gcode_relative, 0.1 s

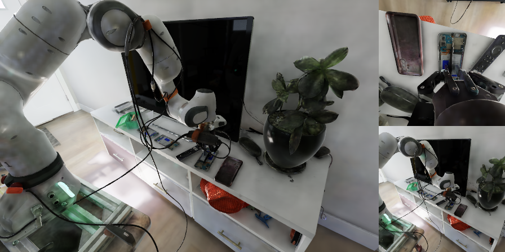R 520 -306 22, 0 0 -100, -2 100 0, 28. Camera -95 -589 631, 72 44 -54, 48 -87 -8

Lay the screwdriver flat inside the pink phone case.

G91 G1 X-0.2 Y1.0 Z0.1 A0.0 B0.0 C0.0 S0.4
